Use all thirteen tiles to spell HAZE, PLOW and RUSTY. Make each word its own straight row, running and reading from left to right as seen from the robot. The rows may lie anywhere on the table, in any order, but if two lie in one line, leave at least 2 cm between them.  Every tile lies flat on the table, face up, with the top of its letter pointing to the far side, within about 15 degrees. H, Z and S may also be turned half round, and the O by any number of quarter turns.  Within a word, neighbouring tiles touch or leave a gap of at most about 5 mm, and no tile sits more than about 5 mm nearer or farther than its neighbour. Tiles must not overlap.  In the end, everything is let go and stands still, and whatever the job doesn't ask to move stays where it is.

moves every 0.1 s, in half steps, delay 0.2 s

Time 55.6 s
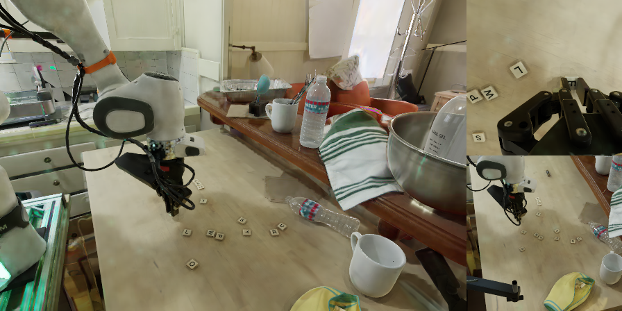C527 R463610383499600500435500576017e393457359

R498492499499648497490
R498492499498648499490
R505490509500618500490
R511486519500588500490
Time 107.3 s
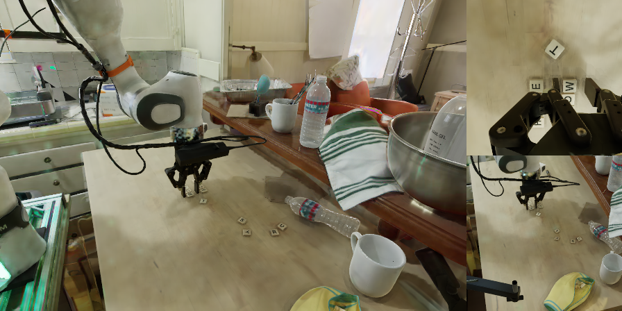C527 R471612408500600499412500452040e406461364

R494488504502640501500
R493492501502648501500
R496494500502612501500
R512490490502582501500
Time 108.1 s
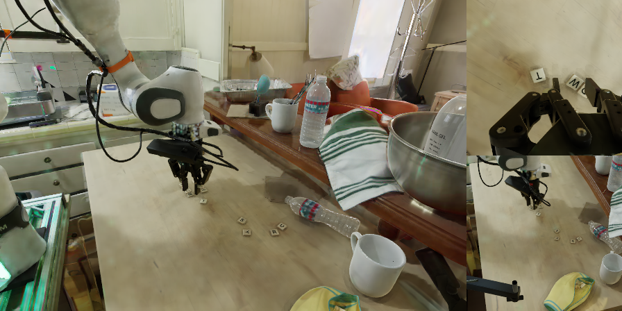C527 R475609405501600498413502549040e405461364

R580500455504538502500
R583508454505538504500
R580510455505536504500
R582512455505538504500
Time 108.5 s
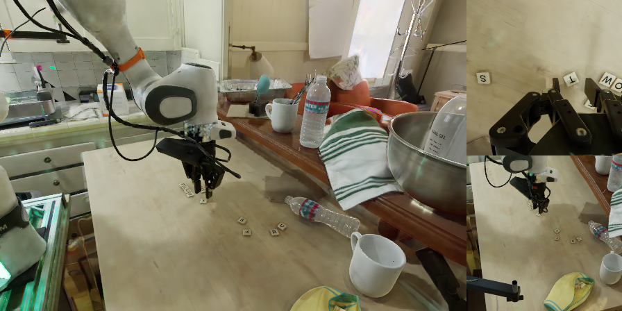C527 R485607398502600498421503562040e407462363

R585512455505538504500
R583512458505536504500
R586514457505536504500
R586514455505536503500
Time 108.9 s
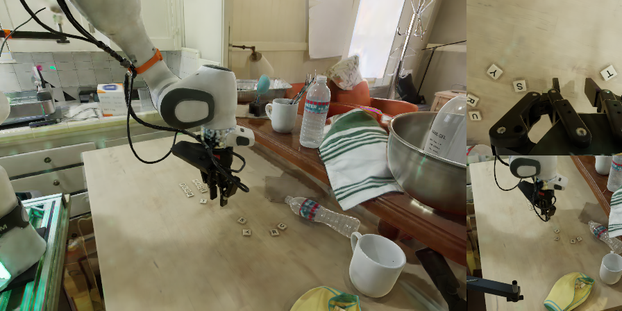C527 R498607389501600498434502575040e414464361

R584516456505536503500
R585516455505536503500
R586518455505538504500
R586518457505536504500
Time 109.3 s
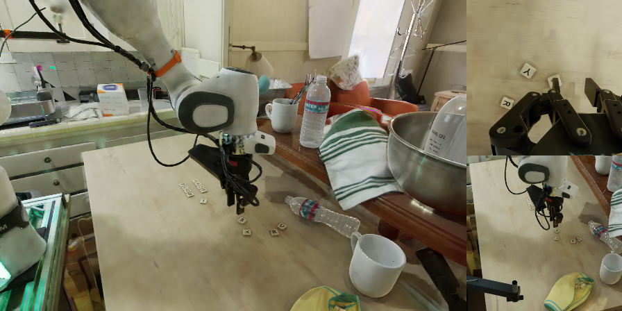C527 R509607381502600498448503585040e420468360

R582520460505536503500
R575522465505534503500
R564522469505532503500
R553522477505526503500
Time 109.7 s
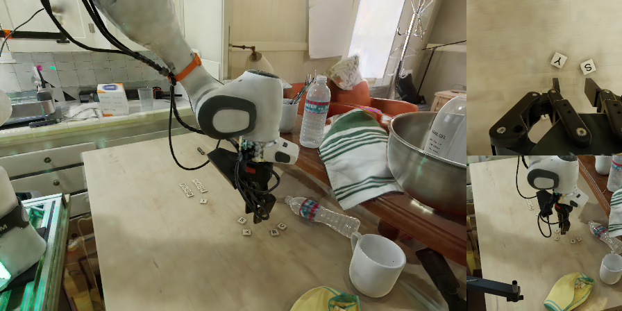C527 R519607375501600498460503592040e425471359

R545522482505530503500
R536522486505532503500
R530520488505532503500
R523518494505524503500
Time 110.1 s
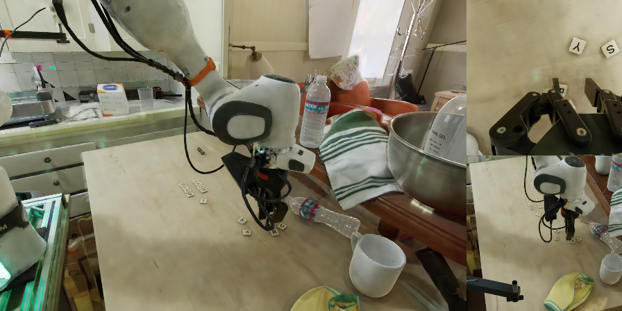C527 R525609371501600498473502596040e429475358

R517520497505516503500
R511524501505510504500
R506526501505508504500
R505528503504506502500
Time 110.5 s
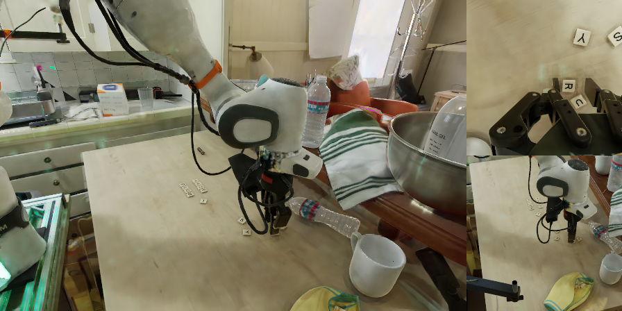C527 R527610370501600498480502598040e431476358

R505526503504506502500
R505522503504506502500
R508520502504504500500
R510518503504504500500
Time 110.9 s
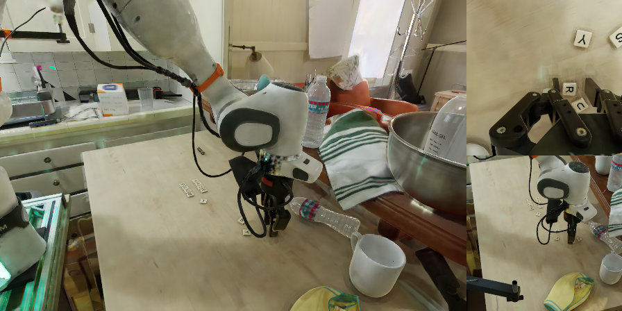C527 R527612370500600498481502598040e432477358

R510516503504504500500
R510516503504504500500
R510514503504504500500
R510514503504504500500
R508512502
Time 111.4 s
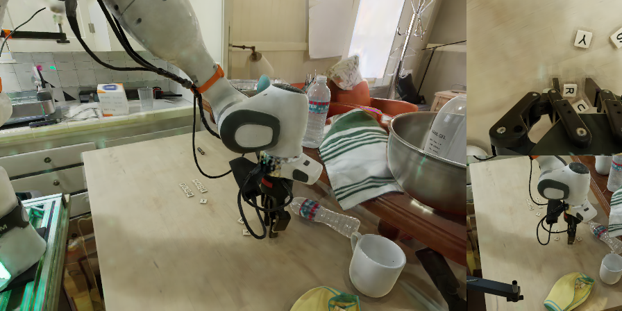C527 R527613370500600498482502598040e433478358

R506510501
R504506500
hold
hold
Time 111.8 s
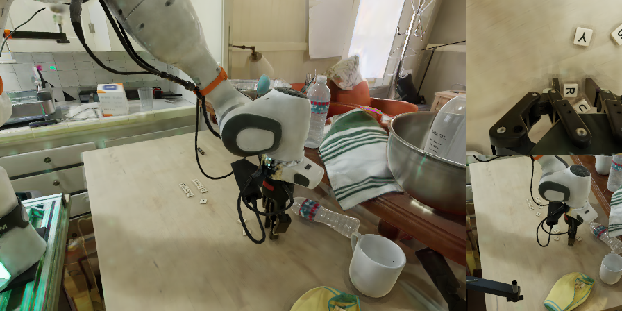C527 R528614370499600500484500599040e434479358

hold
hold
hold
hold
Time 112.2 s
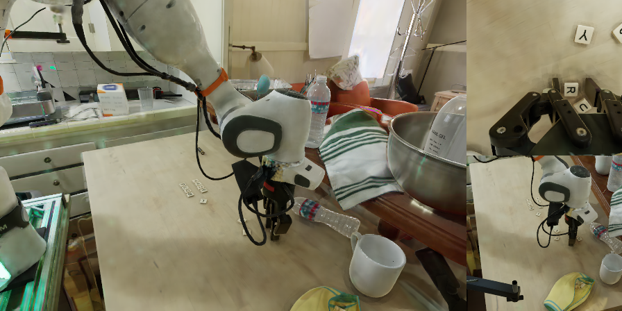C527 R528614370500600500483500599040e434479358

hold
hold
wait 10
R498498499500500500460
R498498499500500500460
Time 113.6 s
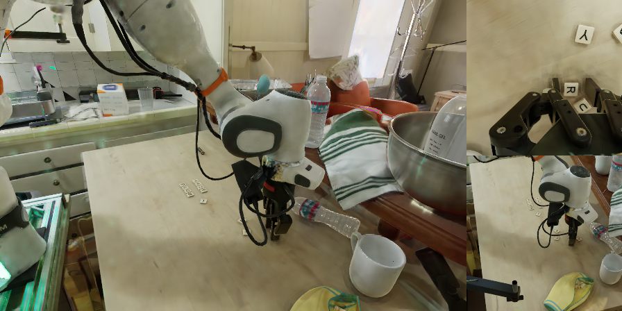C527 R528614370500600500483500599040e434479358

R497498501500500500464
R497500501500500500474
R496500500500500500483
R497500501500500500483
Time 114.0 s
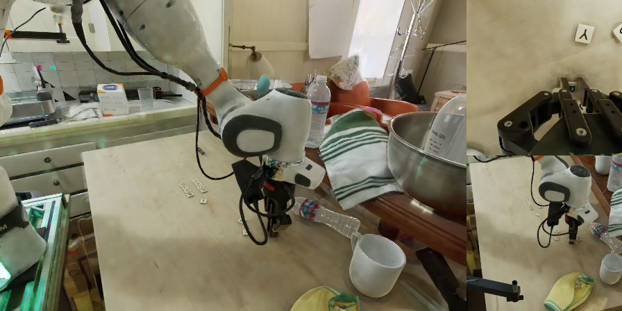C527 R529614370500600500483500599017e434479358

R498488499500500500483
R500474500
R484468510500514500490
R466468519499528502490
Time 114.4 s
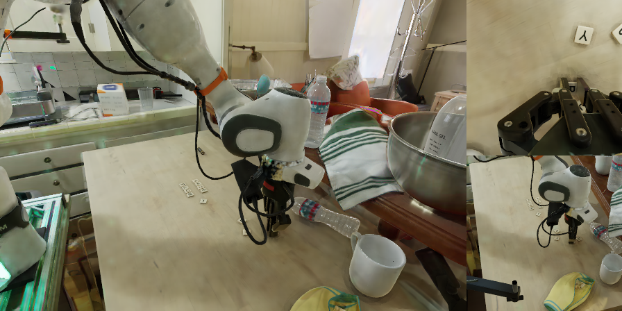C527 R529613370501600500483500599017e432478359

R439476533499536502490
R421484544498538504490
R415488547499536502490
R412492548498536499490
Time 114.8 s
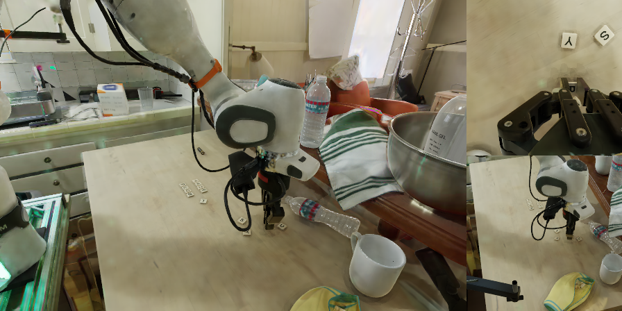C527 R523610374500600500495500600017e428474360

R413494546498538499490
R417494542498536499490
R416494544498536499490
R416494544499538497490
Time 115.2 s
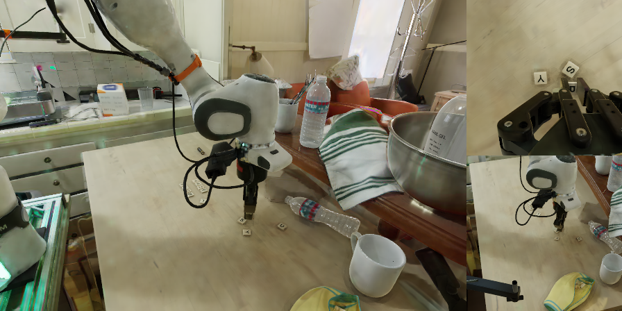C527 R509609383499600500513500599017e421469363

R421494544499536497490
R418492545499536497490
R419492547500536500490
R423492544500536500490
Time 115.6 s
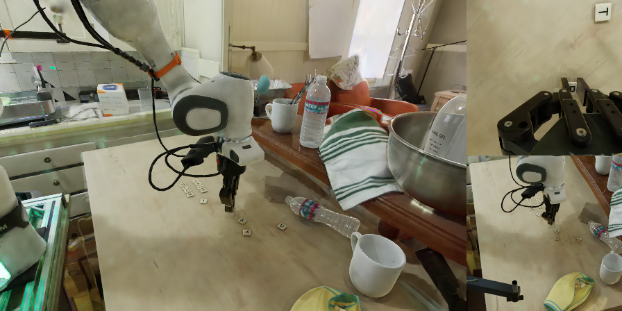C527 R498610389499600500527500596017e415466364

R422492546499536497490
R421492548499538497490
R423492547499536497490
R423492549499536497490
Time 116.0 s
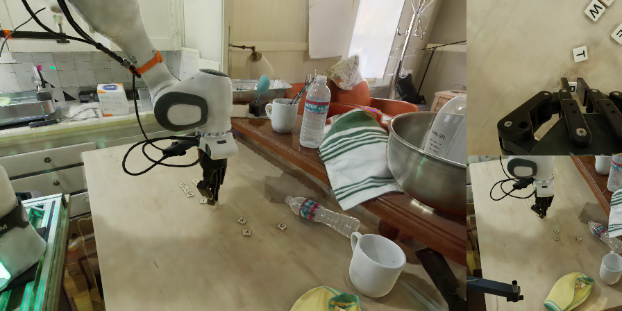C527 R486610396499600500542500591017e409463366

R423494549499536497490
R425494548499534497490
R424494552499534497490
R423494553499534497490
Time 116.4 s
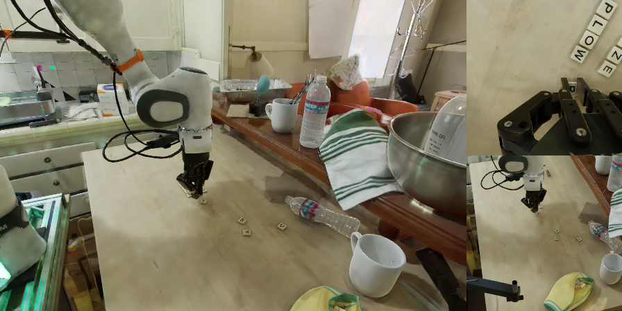C527 R472610404499600500558501581017e402460366

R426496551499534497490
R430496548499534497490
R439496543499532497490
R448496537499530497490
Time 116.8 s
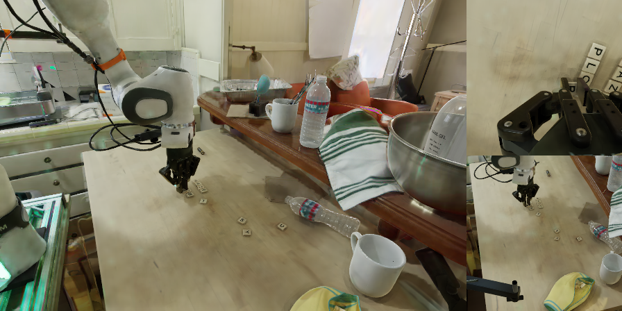C527 R460610411499600500570501571017e398459367

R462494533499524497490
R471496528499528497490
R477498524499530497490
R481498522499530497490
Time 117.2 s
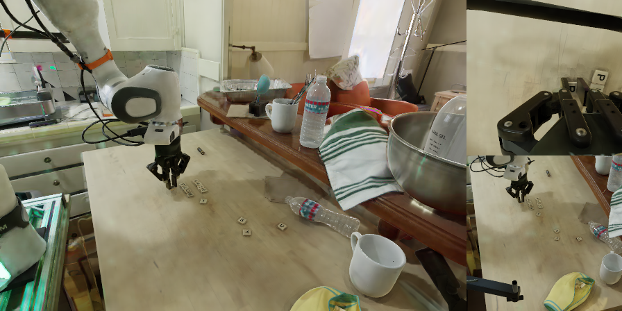C527 R454611415499600500578501563017e395458367

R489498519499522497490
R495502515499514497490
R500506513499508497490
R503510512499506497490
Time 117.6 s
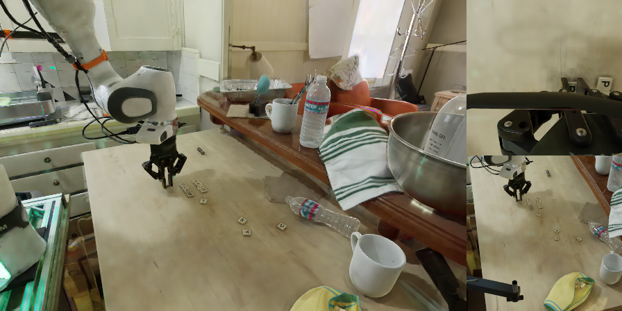C527 R451611416499600500584501554017e394458367

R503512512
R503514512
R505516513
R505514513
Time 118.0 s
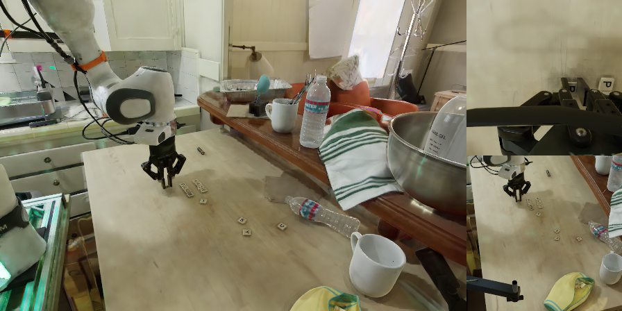C527 R451612416499600501585500553017e395458368

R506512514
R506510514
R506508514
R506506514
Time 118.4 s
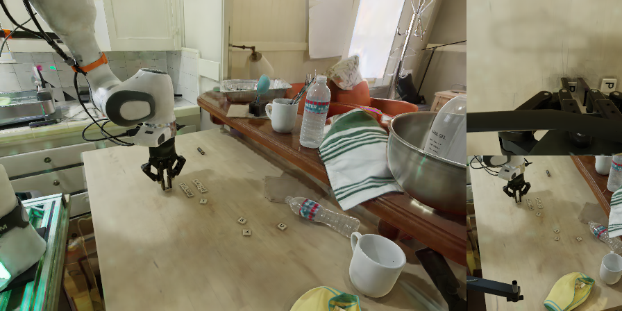C527 R451613416499600501585500553017e395459368

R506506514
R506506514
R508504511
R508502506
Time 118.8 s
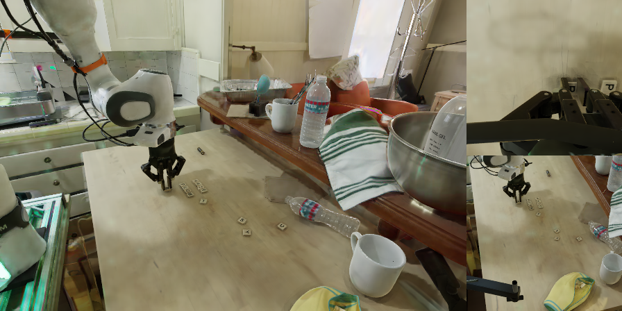C527 R450613417500600500585500552017e396459369

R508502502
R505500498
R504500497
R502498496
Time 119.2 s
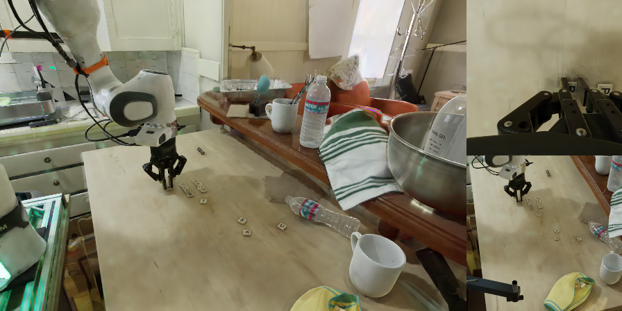C527 R452614418500600500586500552017e397459369

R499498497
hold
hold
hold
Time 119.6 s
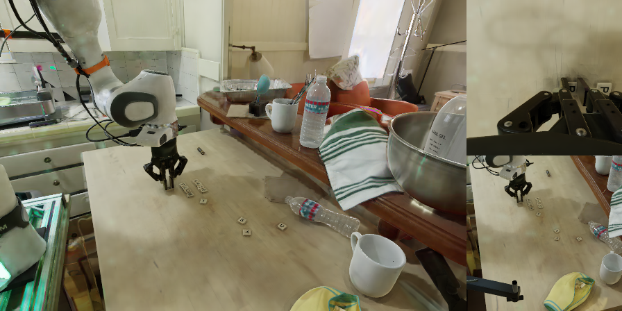C527 R452614418500600500586500552017e397459369

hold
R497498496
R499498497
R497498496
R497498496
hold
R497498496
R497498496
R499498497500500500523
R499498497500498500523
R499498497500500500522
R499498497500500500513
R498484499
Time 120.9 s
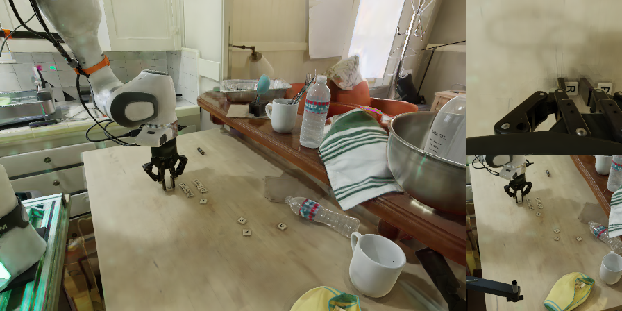C527 R452614418500600500586500552037e397459369

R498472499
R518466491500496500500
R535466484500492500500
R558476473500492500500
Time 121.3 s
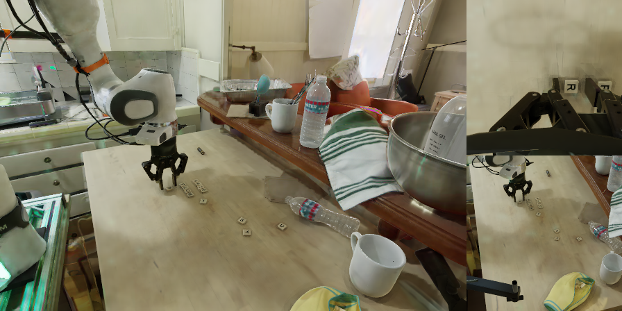C527 R452612417500600499586501552040e396459368

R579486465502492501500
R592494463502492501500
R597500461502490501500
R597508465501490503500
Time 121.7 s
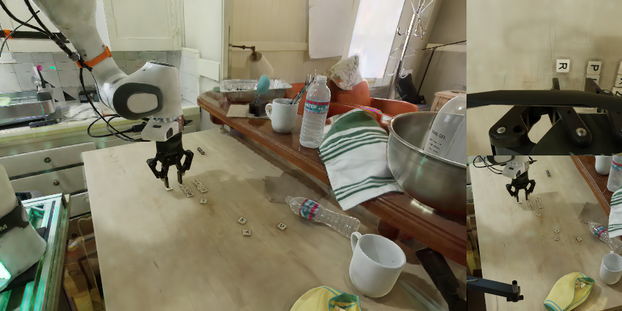C527 R462607411501600500583500555040e395458365

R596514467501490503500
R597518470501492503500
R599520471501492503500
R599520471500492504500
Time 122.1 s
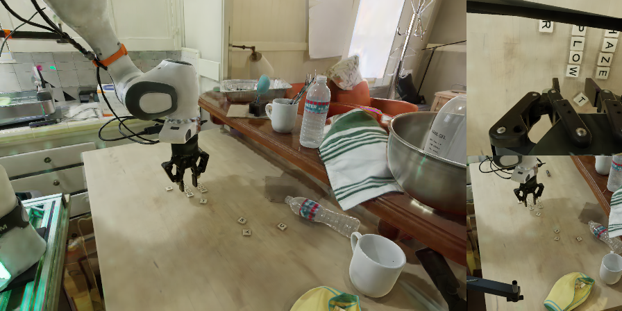C527 R475606404502600500581499559040e400459365

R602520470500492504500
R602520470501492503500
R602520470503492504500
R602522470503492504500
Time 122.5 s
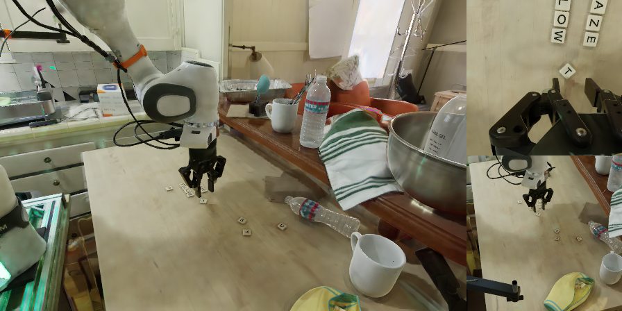C527 R486606398501600499579500561040e406461365

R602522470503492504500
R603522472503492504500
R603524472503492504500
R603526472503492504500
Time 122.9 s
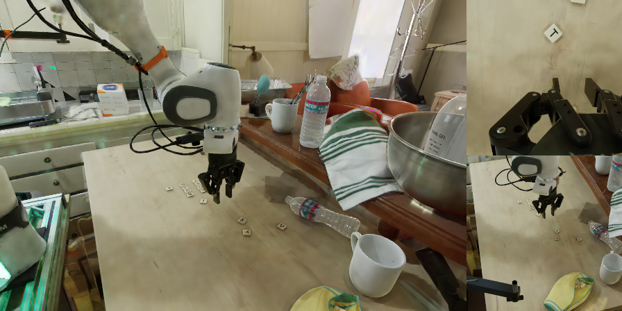C527 R499606391502600499577500564040e413464365

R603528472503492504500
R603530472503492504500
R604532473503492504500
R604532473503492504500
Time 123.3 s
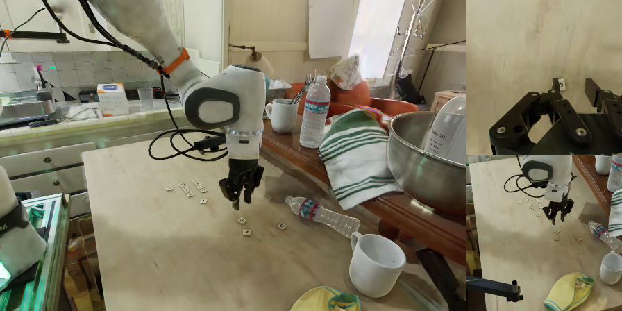C527 R512606384501600498574500567040e420469364

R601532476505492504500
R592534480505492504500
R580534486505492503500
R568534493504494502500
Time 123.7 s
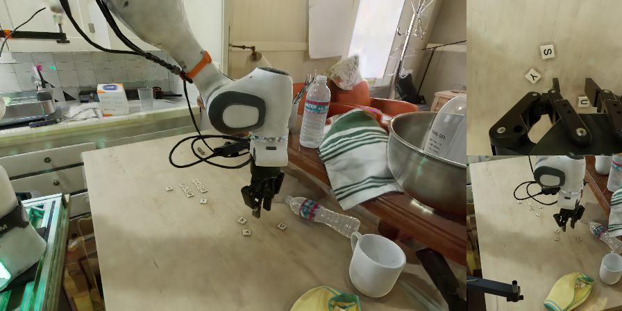C527 R525606378501600498572501570040e427474363

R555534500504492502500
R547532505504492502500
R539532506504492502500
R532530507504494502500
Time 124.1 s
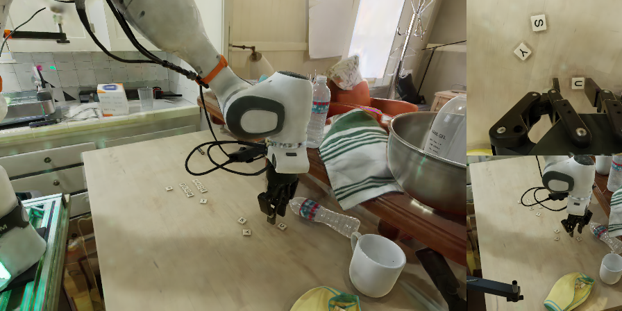C527 R533607375501600498569501572040e432478363

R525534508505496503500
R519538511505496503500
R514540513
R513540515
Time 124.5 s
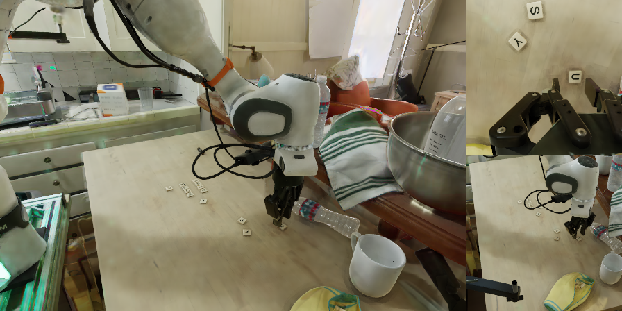C527 R535609374501600498568501573040e434480363

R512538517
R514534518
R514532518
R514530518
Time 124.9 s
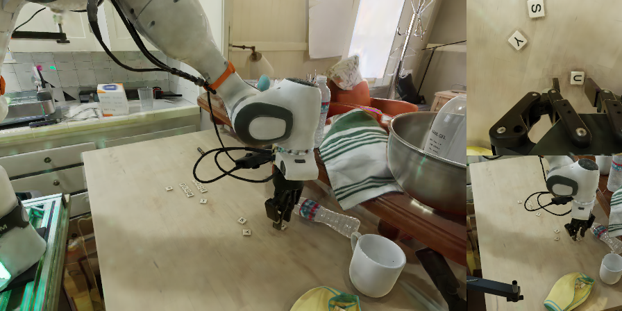C527 R534610374500600498568502573040e435481363

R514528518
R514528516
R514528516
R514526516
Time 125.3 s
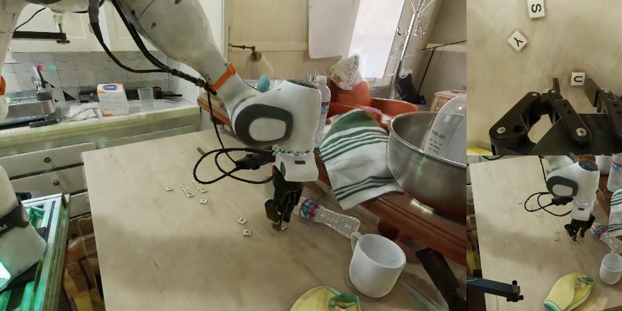C527 R534611374500600498568501574040e436481363

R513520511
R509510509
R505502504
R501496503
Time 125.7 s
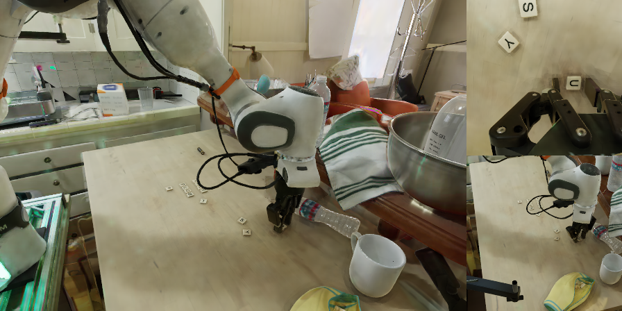C527 R536615375499600500567500574040e437484363

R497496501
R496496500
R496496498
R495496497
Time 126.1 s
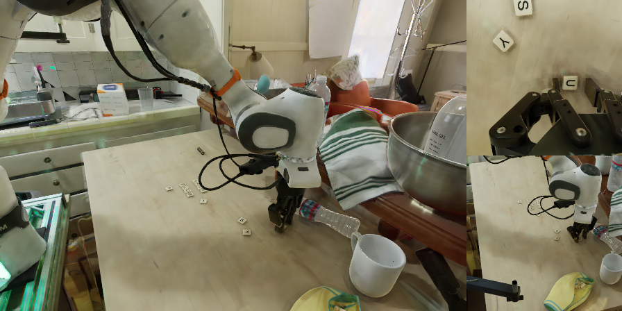C527 R537615376500600501567500574040e438484363

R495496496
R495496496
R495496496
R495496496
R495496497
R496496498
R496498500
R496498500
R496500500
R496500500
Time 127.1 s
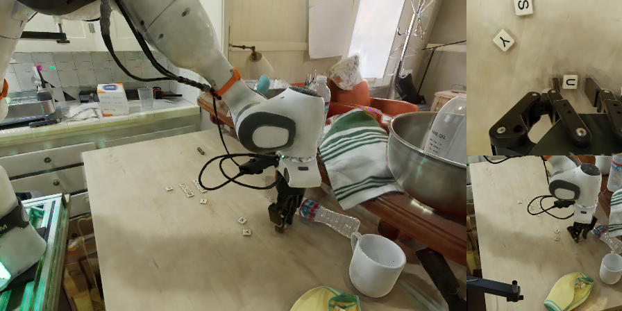C527 R537614376500600500567500574040e438484363

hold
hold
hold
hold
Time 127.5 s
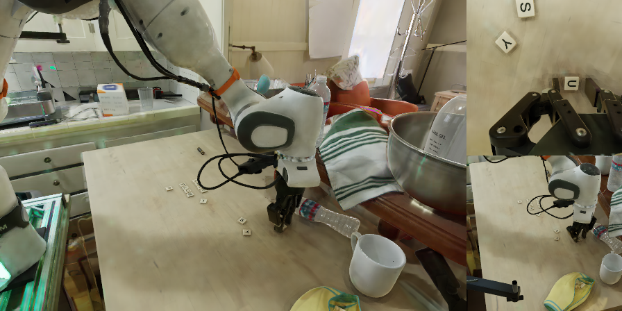C527 R536614376500600500567500574040e437484363

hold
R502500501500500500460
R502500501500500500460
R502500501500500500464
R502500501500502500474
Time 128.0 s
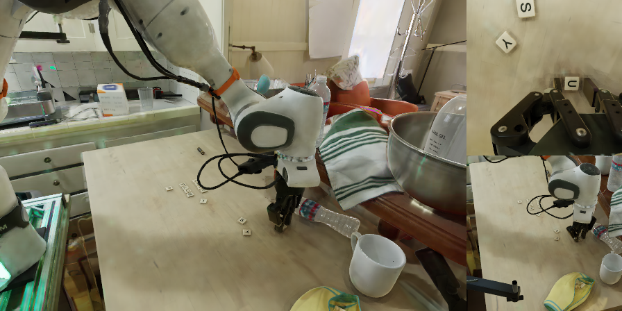C527 R536614376500600500567500574026e437483363

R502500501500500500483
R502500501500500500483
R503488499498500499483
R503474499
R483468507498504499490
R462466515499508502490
